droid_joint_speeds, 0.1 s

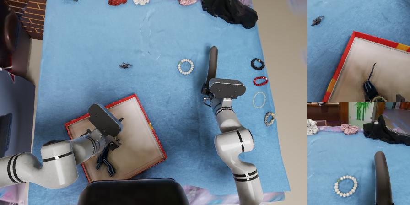R joints -2 112 -100 -107 -178 -57 200, 423 -324 85, 73 -13 -67, -10 -99 9, 18. L joints -32 -108 136 120 153 89 -213, 244 37 67, 26 -28 -92, -72 -69 0, 53. Camera 142 1 851, 26 -14 -96, -4 -99 13

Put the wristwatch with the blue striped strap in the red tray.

[-0.46, 0.76, 0.47, 0.47, 0.00, 1.14, -0.61, 1.00, -0.44, 0.08, -0.63, 0.28, -0.53, 0.55, -0.08, 0.16]
